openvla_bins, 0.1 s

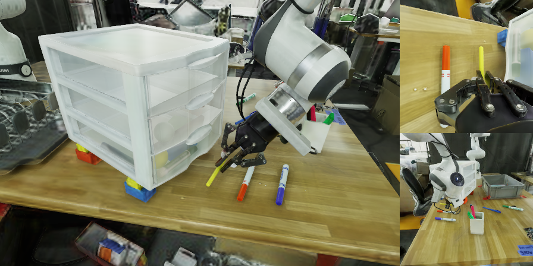R 56 78 582, -69 70 19, -71 -70 -4, 9. Camera 415, 3 -84 -54

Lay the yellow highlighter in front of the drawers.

128 128 128 128 128 128 0
